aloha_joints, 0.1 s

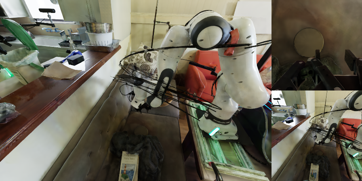R joints 4 31 -11 -137 -16 161 -95, 448 -90 284, -12 -19 -97, -95 -25 17, 48. Camera 397 518 980, 16 -77 -62, -98 -21 1
[0.065, 0.537, -0.193, -2.383, -0.278, 2.802, -1.661, 0.55]

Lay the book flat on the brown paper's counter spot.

[0.257, 0.592, -0.197, -2.325, -0.551, 2.722, -1.717, 0.55]
